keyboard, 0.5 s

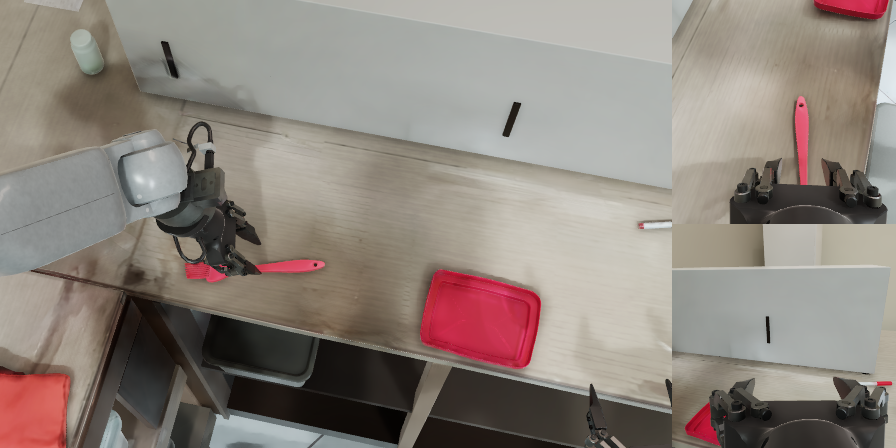R 343 967 229, -6 26 96, 100 0 7, 89. L -116 1124 456, 40 91 3, 4 1 -100, 47. Camera 1170, 0 91 41, 100 0 0

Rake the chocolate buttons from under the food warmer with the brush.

L> a52 f2 s5 i1 l28
